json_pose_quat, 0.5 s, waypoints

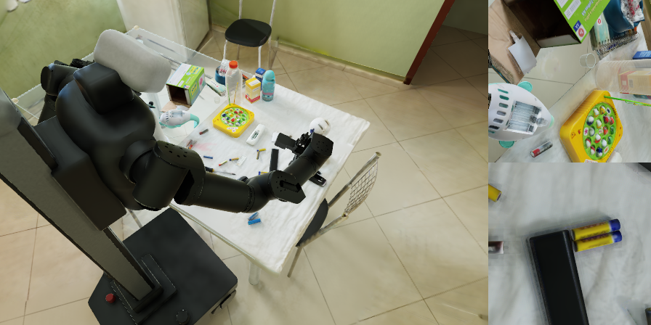R 516 -220 18, -12 25 -96, 89 45 1, 9. L 260 453 209, 74 -31 -60, -37 -93 2, 18. Camera -128 -625 1090, 42 44 -80, 73 -68 1
{"right": {"position": [0.516, -0.220, 0.018], "rotation": [0.117, -0.518, -0.844, -0.075], "gripper": 0.009}, "left": {"position": [0.260, 0.453, 0.209], "rotation": [0.091, 0.879, -0.166, 0.438], "gripper": 0.018}}

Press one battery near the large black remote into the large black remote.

{"right": {"position": [0.516, -0.218, 0.014], "rotation": [0.116, -0.517, -0.845, -0.075], "gripper": 0.022}}
